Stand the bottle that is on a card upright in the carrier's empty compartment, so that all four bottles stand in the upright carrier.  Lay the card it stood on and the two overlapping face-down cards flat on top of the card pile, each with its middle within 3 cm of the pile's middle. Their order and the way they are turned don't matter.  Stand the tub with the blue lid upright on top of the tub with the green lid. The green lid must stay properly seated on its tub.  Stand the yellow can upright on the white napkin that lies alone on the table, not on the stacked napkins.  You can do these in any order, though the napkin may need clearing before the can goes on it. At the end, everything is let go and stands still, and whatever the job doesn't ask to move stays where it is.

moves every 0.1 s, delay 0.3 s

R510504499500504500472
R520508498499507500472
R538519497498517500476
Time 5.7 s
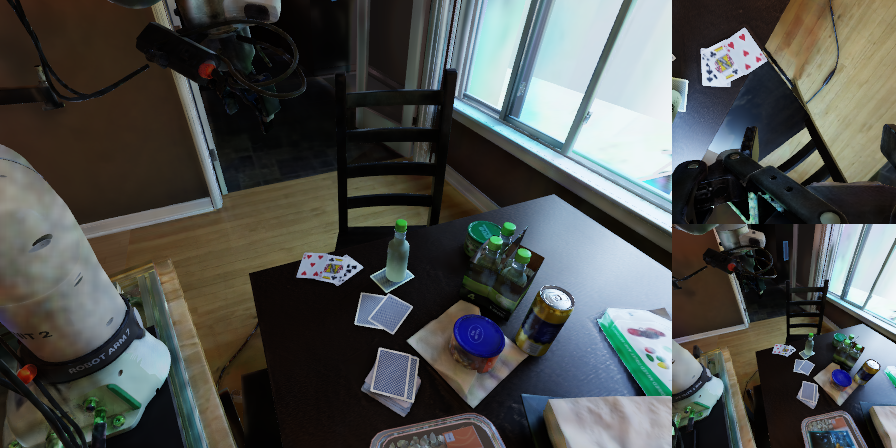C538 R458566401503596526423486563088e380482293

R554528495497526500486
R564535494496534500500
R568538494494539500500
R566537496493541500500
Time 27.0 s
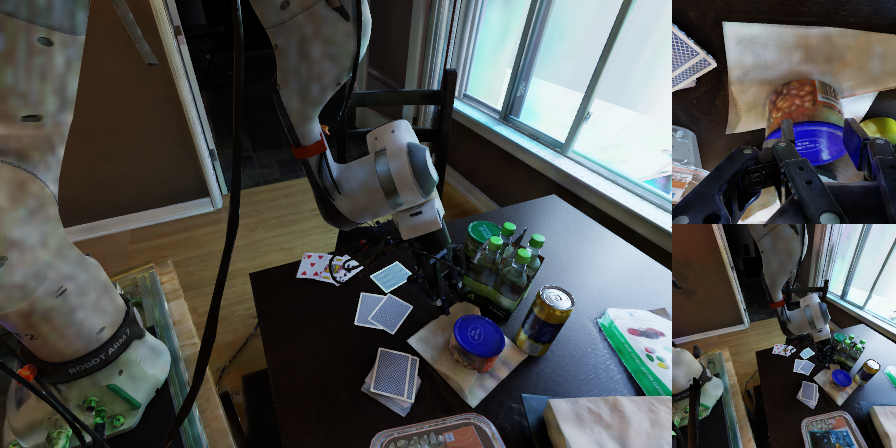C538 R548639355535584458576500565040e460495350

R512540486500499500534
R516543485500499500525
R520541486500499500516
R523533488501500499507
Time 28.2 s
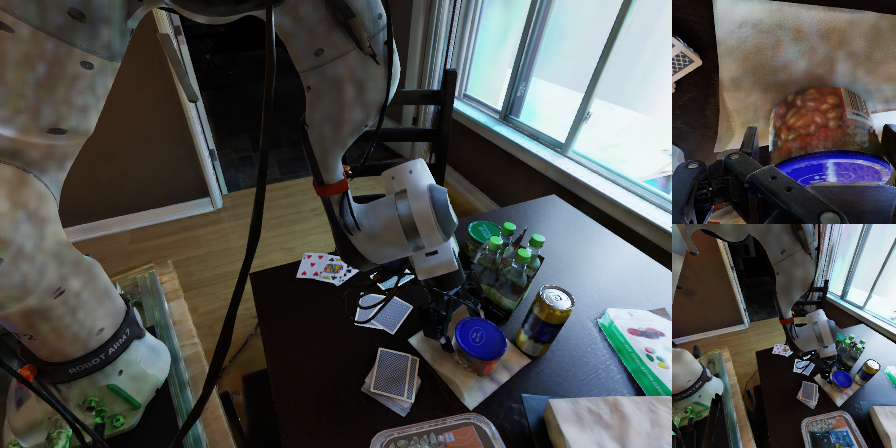C538 R554651344535584458577500564088e468505352

R509512500
R508511500
R506508501
R503505502
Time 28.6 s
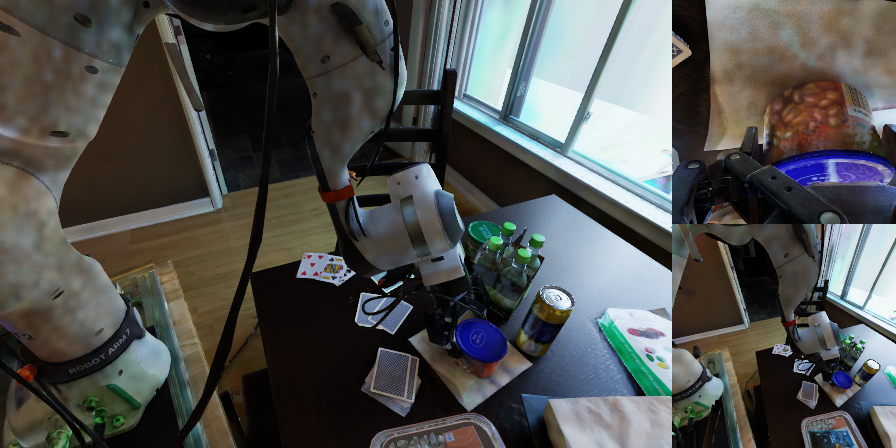C538 R557653343535584458577500564088e470506352

R501501502
R499499503
R499498502
R499498501
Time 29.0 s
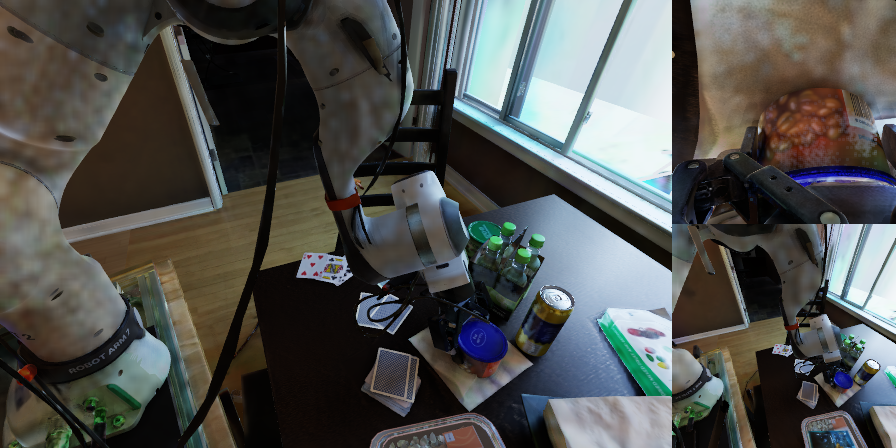C538 R558656342535584458576500565088e471509352

R498498501
R498497500
R498497500
R498497499
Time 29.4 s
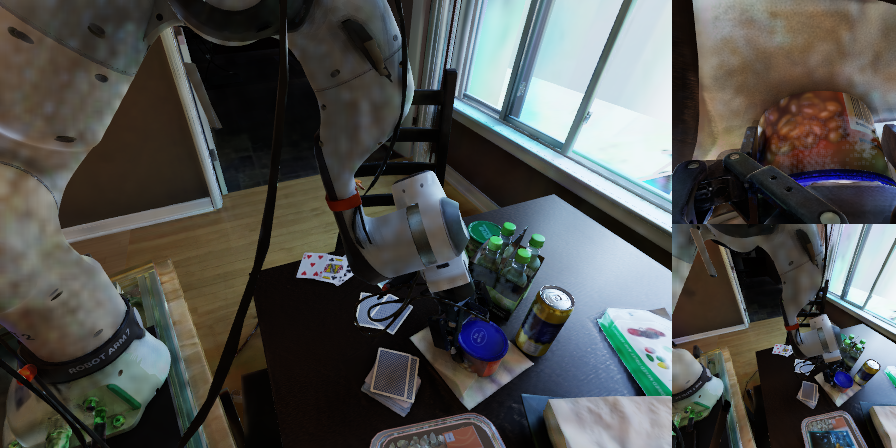C538 R559656343535584459576500565088e472509351

R499497499
R499497499
R500497496
R502497493
R501498493
R501499495
R500499497
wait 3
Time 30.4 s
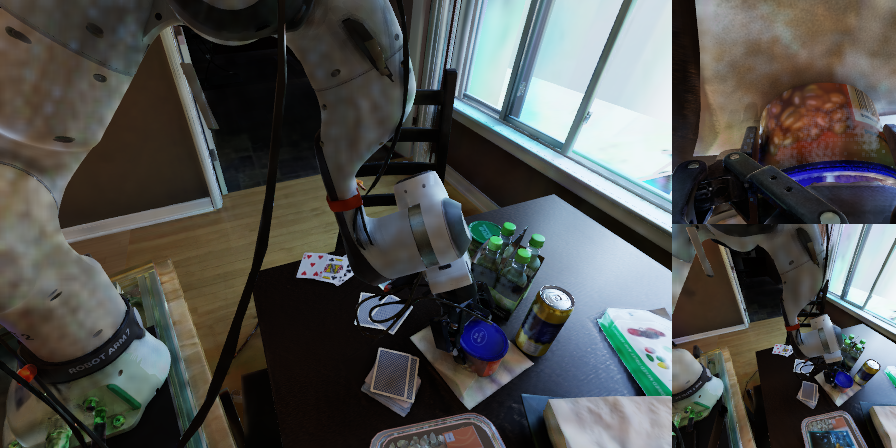C538 R559655341535584459576500565088e472509351

R499500499499499501460
R499500499500499500460
R499500499500500500460
R499500499500500500460
R499500499500500500460
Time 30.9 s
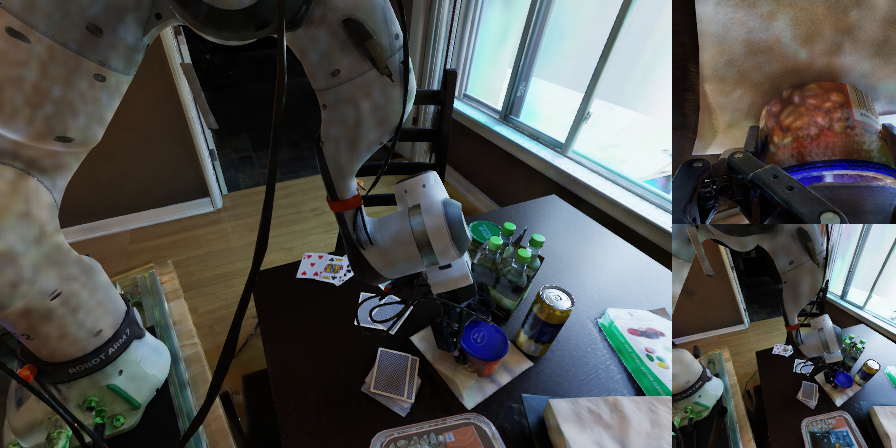C538 R559655341535584459576500565084e472509351

hold
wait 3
R499490499
R499481499
R499460500
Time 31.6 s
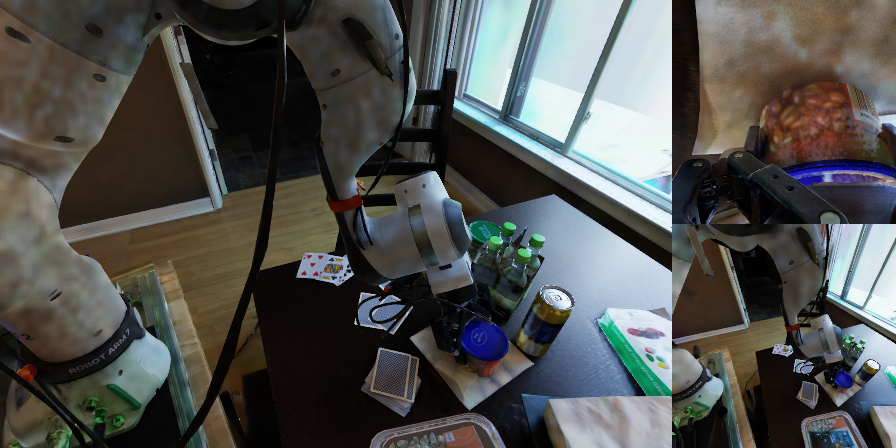C538 R559655341535584459576500565084e472509351

R500440501
R500420504
R498407504
R496404510498501502490
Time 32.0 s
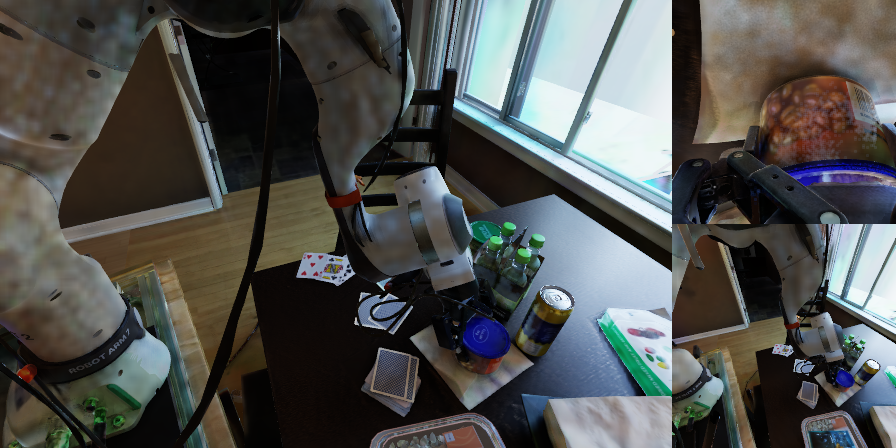C538 R560651342536584460575499566084e470506349

R494406516
R495424526499501503490
R498441533499501503490
R504463547499501503490
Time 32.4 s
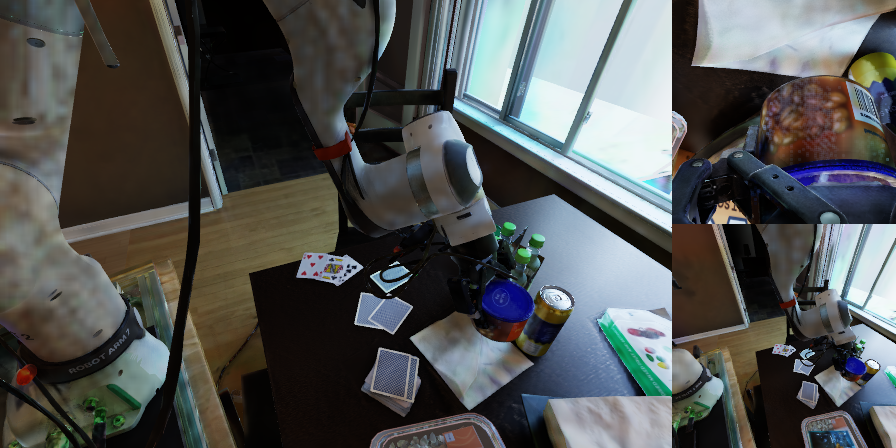C538 R563626344538583460574498567084e460493344

R512479558499501503490
R522487573498501503490
R529491583498501503490
R534494589498501502490
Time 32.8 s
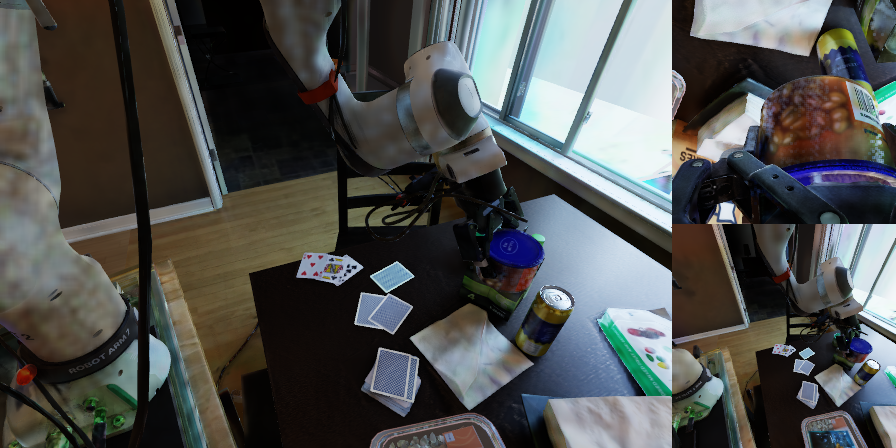C538 R564608354539584461573498568084e451486342

R537496592498501502490
R537498589498502503490
R536499586498502503490
R533505577499502503490
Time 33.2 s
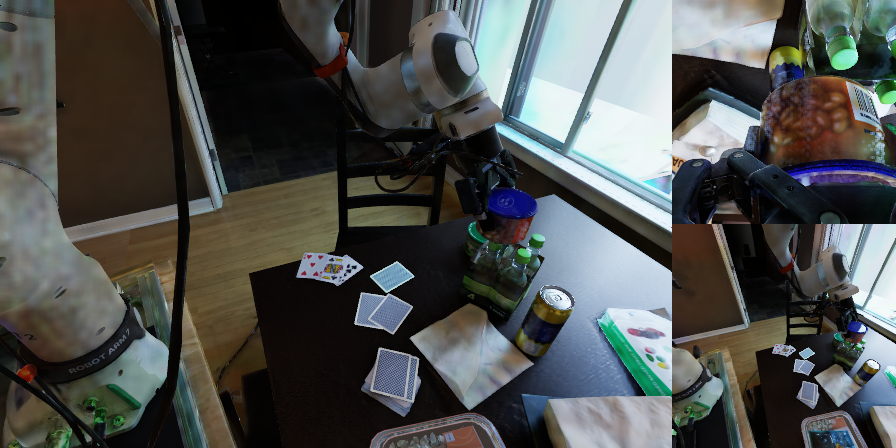C538 R570602376540584462572498570084e454490349

R529511570499501503490
R523533558499501503490
R519552550499502504490
R513571538499502504490
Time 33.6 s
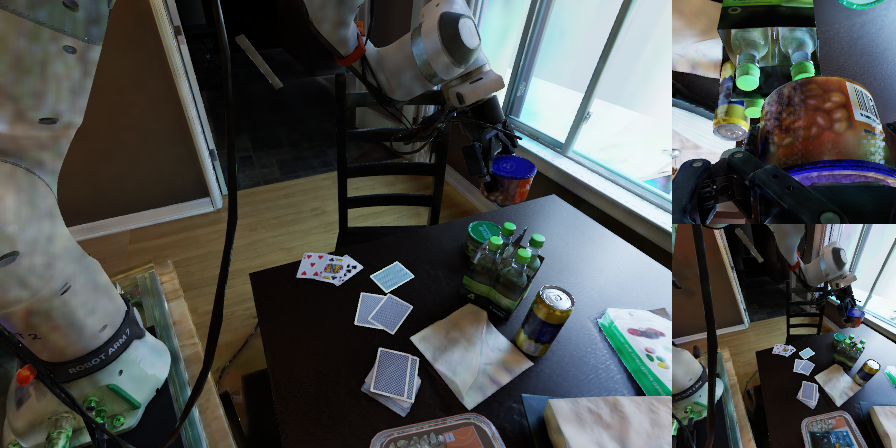C538 R579599398541583462571498571084e460501359

R509581530499502504490
R506577522500502503490
R504569518
R504553516
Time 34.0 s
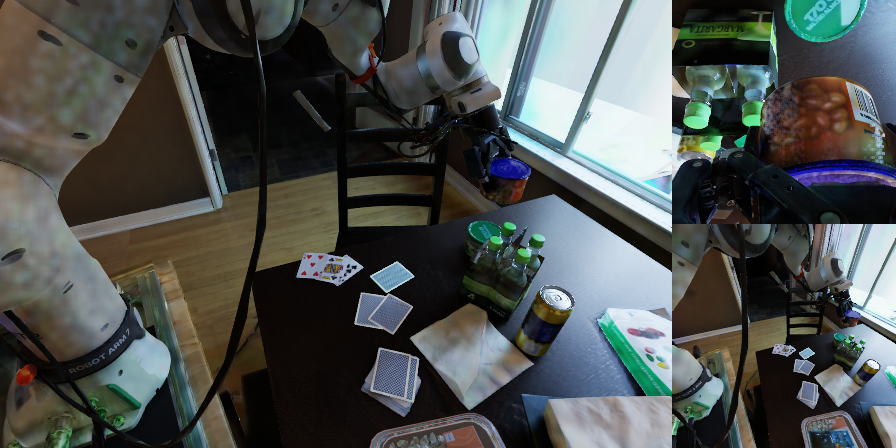C538 R584611410540583462570499571084e466516367

R503541514502502500490
R502531513502502500490
R501527512502503500490
R500524512502503500490
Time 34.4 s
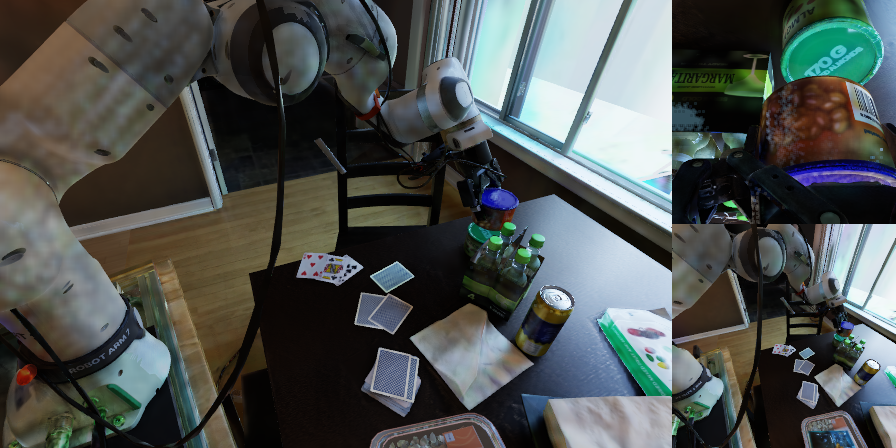C538 R584630412538583460570502572084e471529370

R500522511502503499490
R499518511502503499490
R498514511502503500490
R498510511502503500490
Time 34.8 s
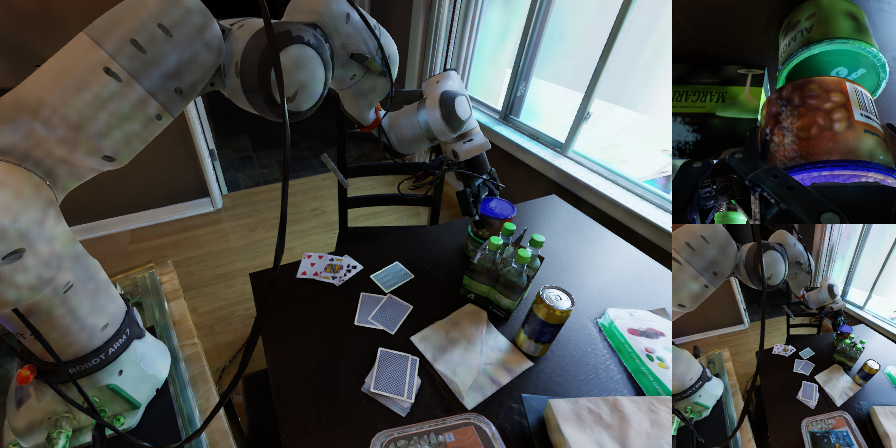C538 R585636412538583460569502572084e472534371

R498509511502503500490
R497509510502503500490
R496509509502503500490
R497508508
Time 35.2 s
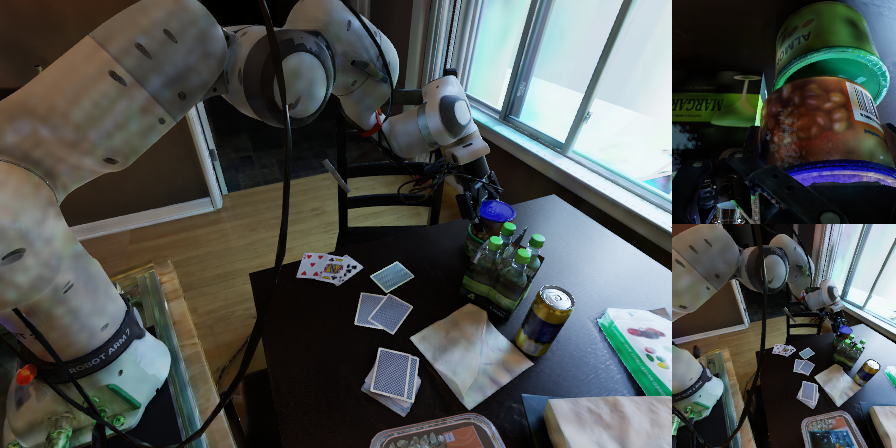C538 R585637412539583461570502572084e472536371

R498506506
R500502503
hold
R500498497
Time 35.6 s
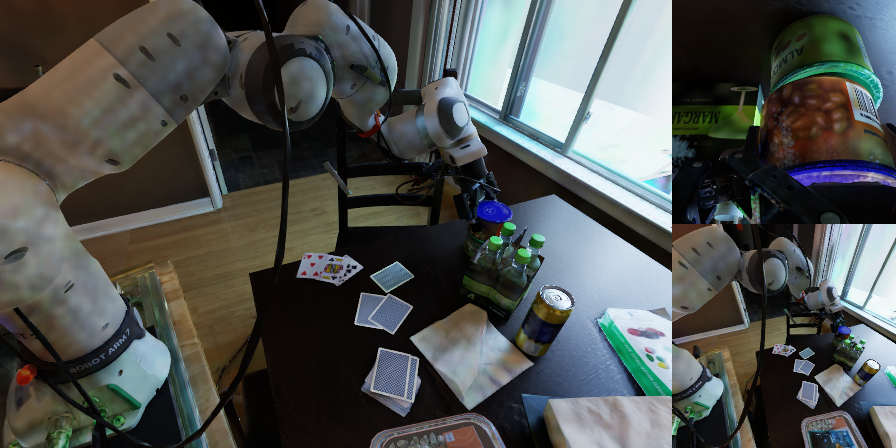C538 R585639415538584461571500571084e472538372

R499497496
R498498497
R497499498
R498499498
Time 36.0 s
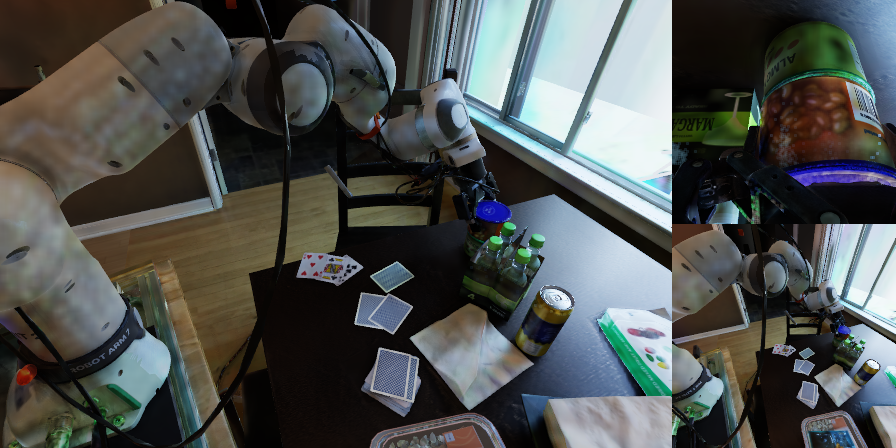C538 R585640416539584462571499570084e472539373

R498499499
R498499499
R498499500
R498499500
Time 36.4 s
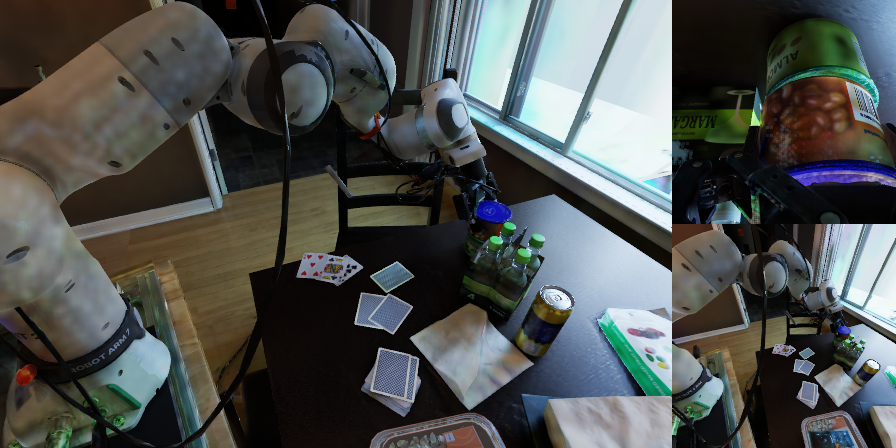C538 R585640415538584461572500570084e472539373

R498499500500499501514
R498499500
R492497506
R486496512
R479493518
R473491522
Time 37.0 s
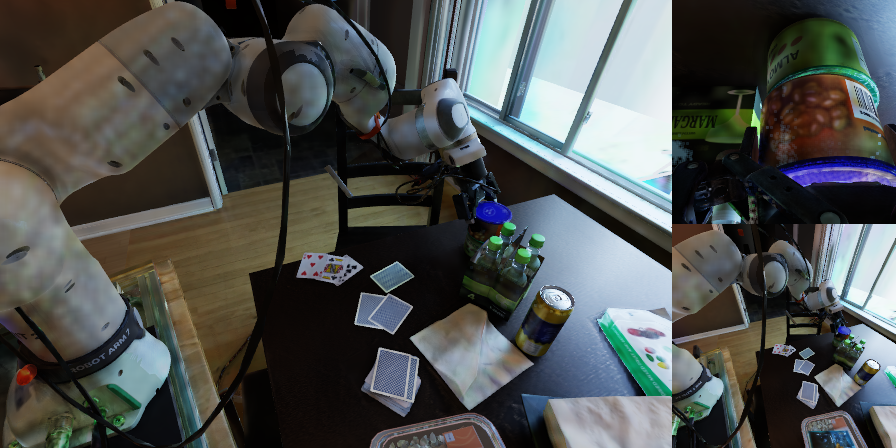C538 R585640415538584461572500570088e472539373

R477480516501500502500
R482469508502500503500
R490455489504498506500
R495445473506496509500
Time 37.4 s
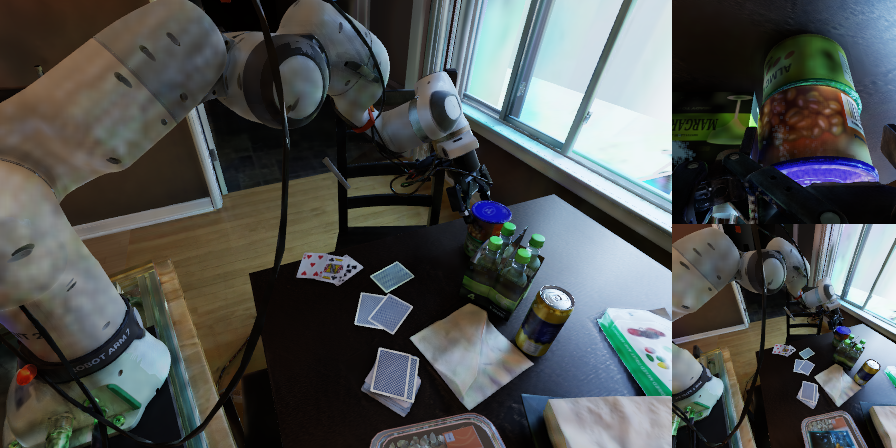C538 R581637421539584461570500571088e470537374

R498448450508494513500
R499454433510492515500
R500469420512490516500
R500482416514489516500
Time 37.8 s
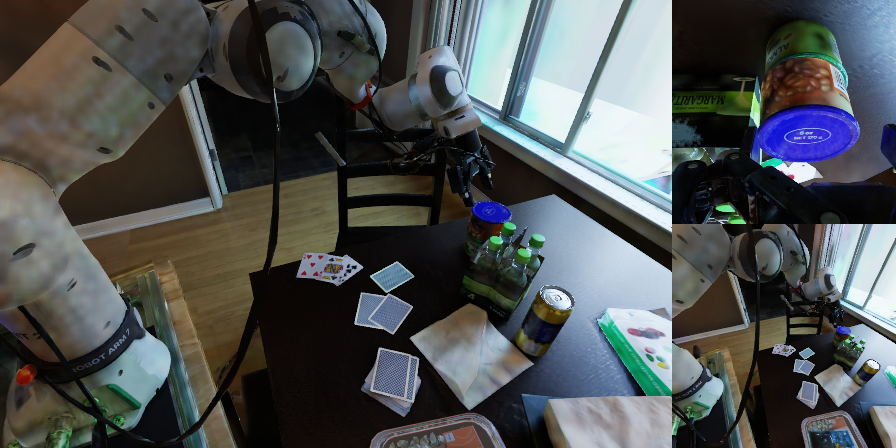C538 R581623420536586464570500572088e468527372

R499494415515488516500
R500501417515488516500
R501504420515488514500
R504505423515488513500
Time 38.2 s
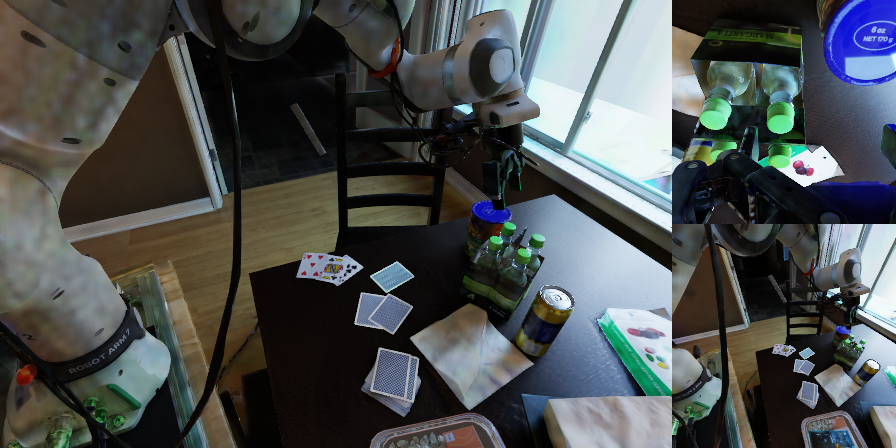C538 R584612396523594475565505576088e470511356

R506507430513490510500
R507507436511491509500
R504510448508493507500
R504512458506495506500
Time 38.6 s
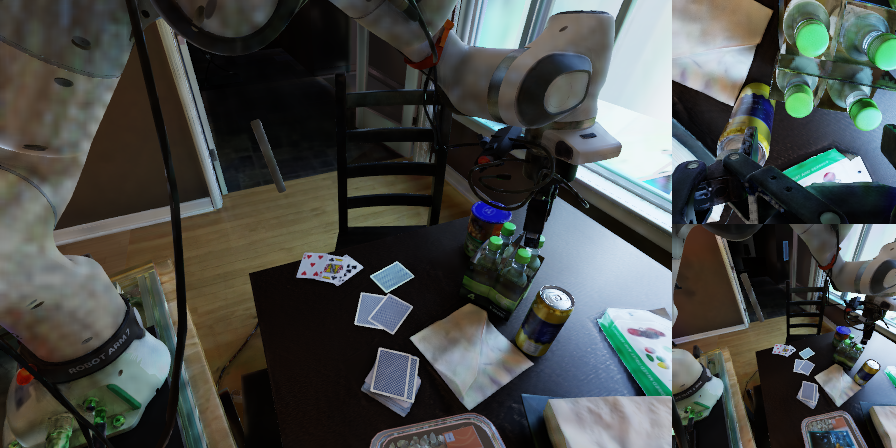C538 R586612369508599490556504583088e473506340

R505514473504496504500
R506517484503497502500
R507515494502498501500
R508512498
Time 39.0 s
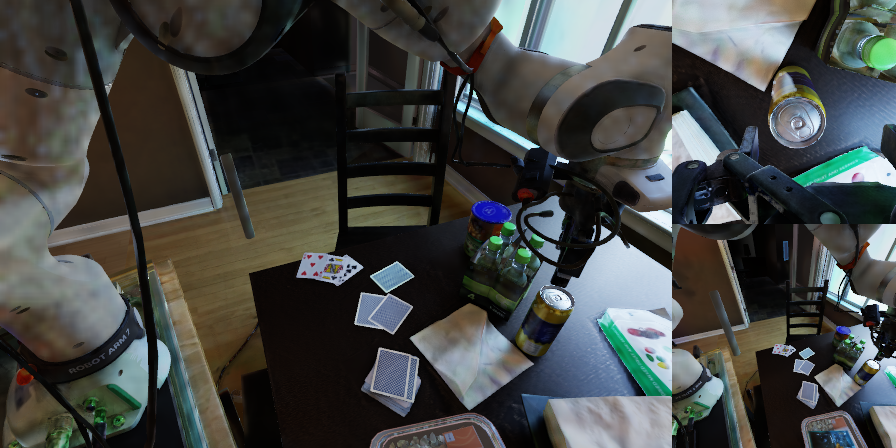C538 R586613352501600497551502586088e475506331

R509509500
R509506499
R509506498
R509506497
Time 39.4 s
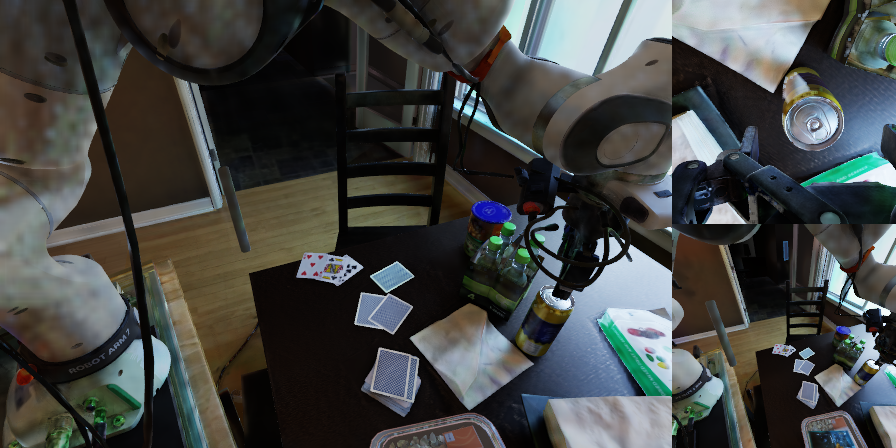C538 R586615349499600498549502587088e476507330

R508506497
R506505498
R504503499
R502501501
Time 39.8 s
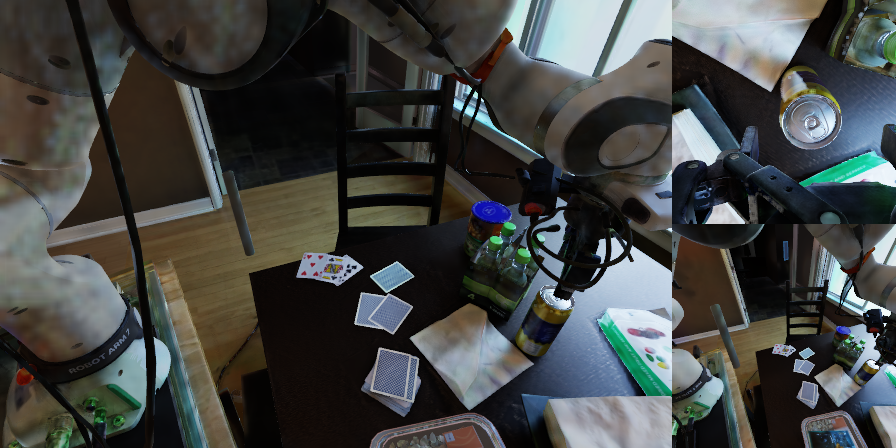C538 R587616349499600499549501587088e477508330

hold
R499498501
R498498500
R498499499
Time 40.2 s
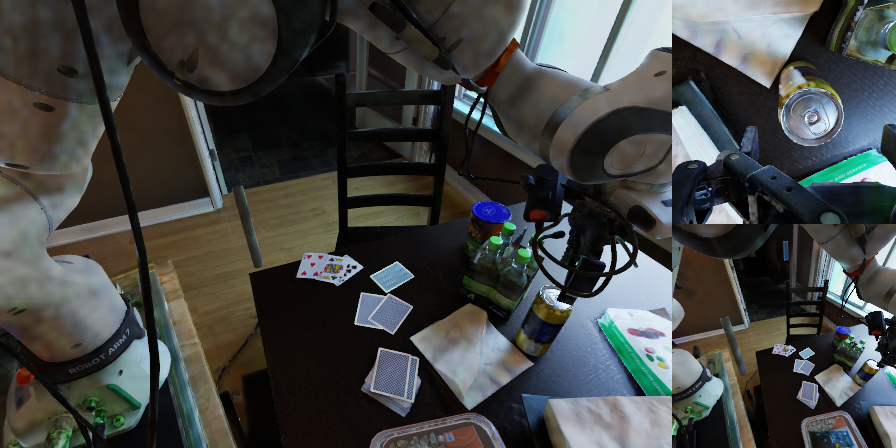C538 R588617349500600500549501587088e478509329

R498499499
R498499499
R498499499
R498499499
R498499499
R498511499
R498522498
R499537497
R501548497
R504546497
R505540498
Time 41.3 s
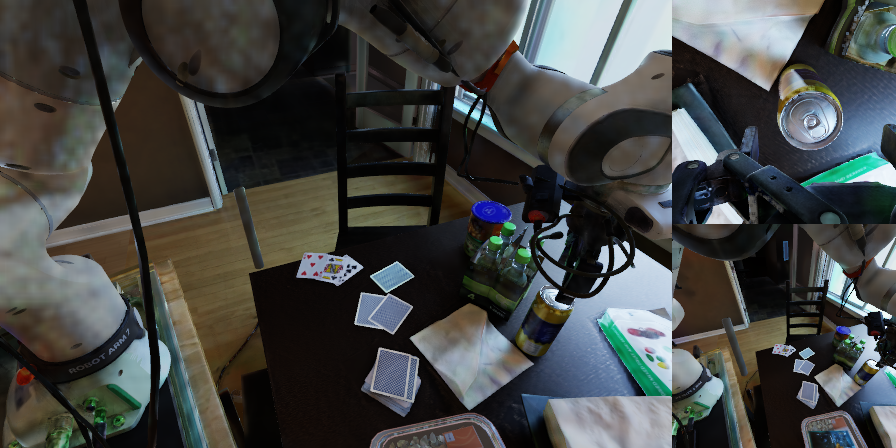C538 R587619349499600500549501587088e478510329

R506525499
R507512499
R508504499500500497500
R508501499500500497500
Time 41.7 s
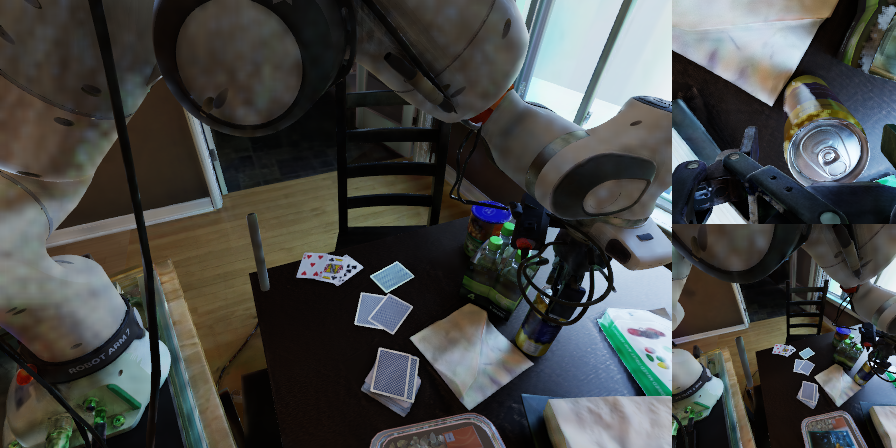C538 R586631348497600500549502587088e481515329

R506502500
R504502500
R502503501
R501503502
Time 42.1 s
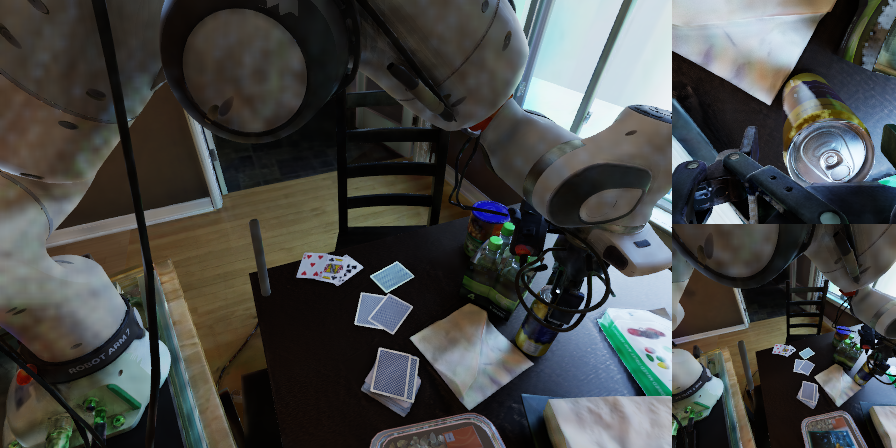C538 R587633348499600500549501587088e481516329

R500503502
R500502501
hold
hold
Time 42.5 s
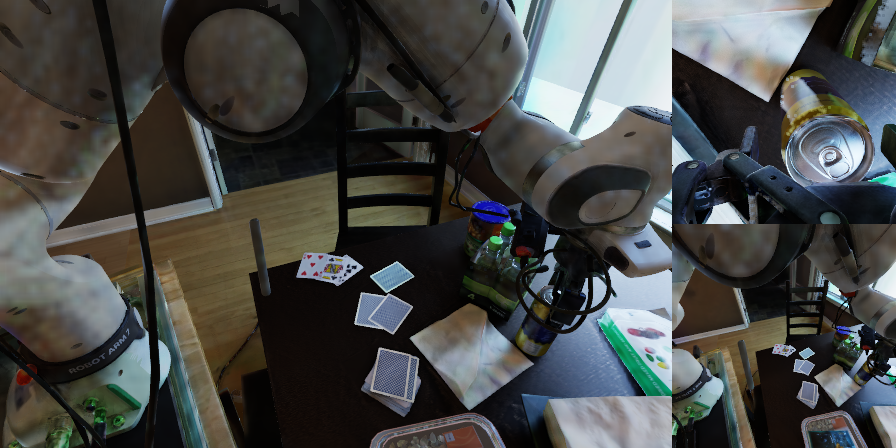C538 R588633348500600500549500587088e481516329

hold
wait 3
R500500500500500500460
R500500500500500500460
R500500500500500500460
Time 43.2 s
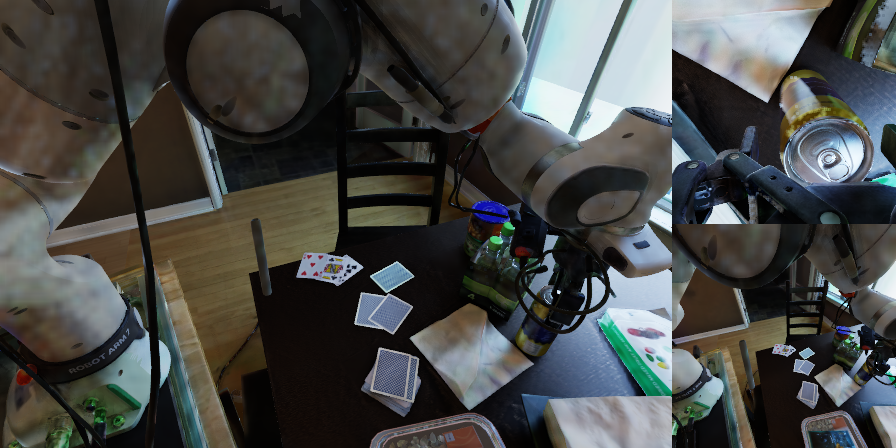C538 R588633348500600500549500587088e482516330

R500500500500500500460
R500500500500500500460
R500500500500500500460
R500500500500500500460
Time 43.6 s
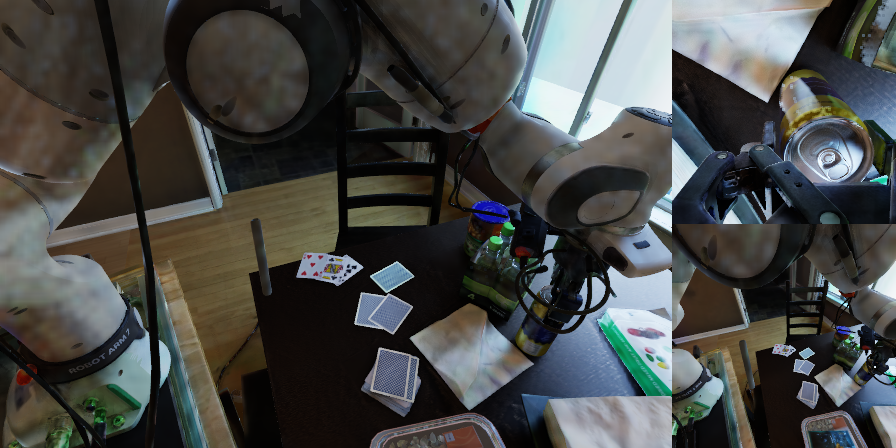C538 R588633348500600500549500587062e482516330

R500500500500500500460
hold
hold
hold
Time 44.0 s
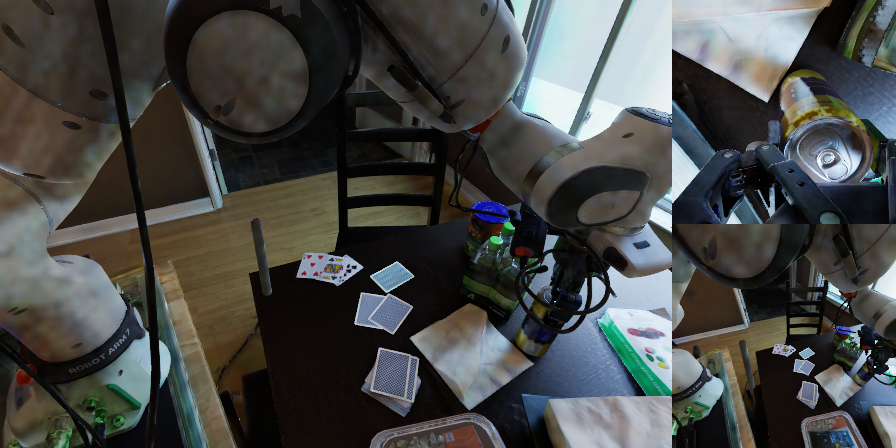C538 R588633348500600500549500587059e481516330

hold
R500490500
R500480500
R493470499500497500490
R486462499500494500490
R462461496500484501490
R438463494499476502490
R420471491500470502490
R411477490500467501490
R415485489500470500490
